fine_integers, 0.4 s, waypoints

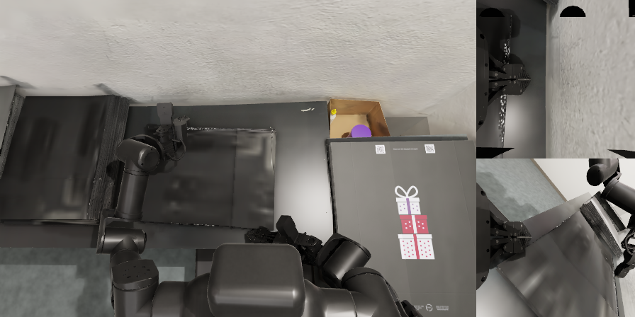R 146 6 24, 14 76 -63, 75 -49 -43, 0. L 589 270 21, 61 0 -79, 0 -100 0, 0. Camera 145 -7 1083, 26 6 -96, 1 -100 -6
14621,627,2412,-21423,-9063,-6046,0,58862,27019,2128,29707,-43,10161,0

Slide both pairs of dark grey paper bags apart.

17828,-1471,2340,-21680,-9118,-6245,0,57342,28681,2015,29651,-750,10167,0
